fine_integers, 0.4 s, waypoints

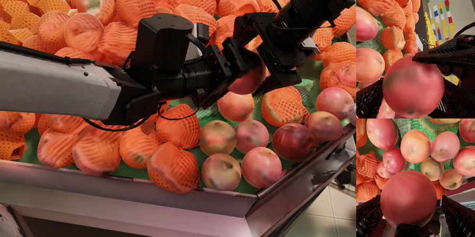R 321 -85 201, 12 44 -89, -84 -43 -32, 93. L 323 -73 191, 53 -78 -33, -14 -46 88, 86. Camera -77 -1 548, 63 7 -78, 8 -100 -3
32081,-8452,20099,-23249,13377,1568,9329,32273,-7317,19102,19465,2093,6489,8643

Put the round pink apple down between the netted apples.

32610,-8171,20066,-23224,13359,1134,9293,32273,-7317,19102,19403,2059,6504,7528
